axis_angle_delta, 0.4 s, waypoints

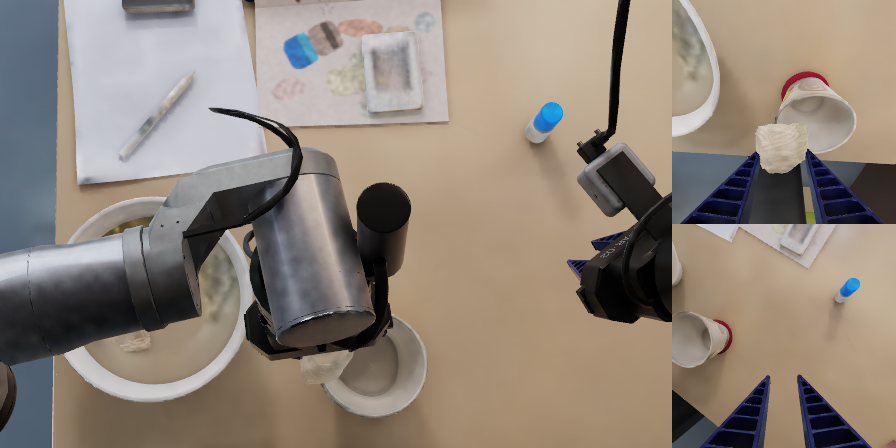R 350 -269 212, 25 32 -91, 57 -81 -13, 29. L 281 -28 157, -17 -2 -99, 10 -100 0, 46. Camera 250 -37 1031, 17 -1 -99, -5 -100 0

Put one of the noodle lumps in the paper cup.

right position: 0.0 0.0 0.0; rotation: -0.58 0.68 0.46 0.1; gripper: 3.0
left position: -1.0 -3.2 -0.3; rotation: 0.25 -0.07 0.96 0.2; gripper: 3.4
